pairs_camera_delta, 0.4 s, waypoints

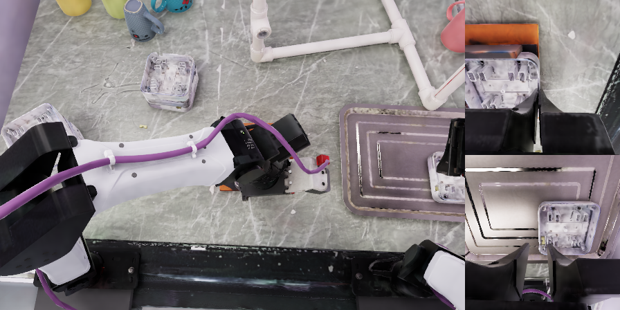R 420 21 646, 5 -4 100, 100 6 -5, 30. L 56 66 686, 37 31 88, -1 94 -33, 2. Camera 706, -2 -34 -94

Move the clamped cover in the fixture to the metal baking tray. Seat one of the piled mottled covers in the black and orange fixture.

R: position x=+0 y=+0 z=+1 rotation rx=+0.0 ry=+0.0 rz=-0.1 | L: position x=+1 y=-3 z=+0 rotation rx=+1.2 ry=+0.2 rz=-0.1 grip=+28
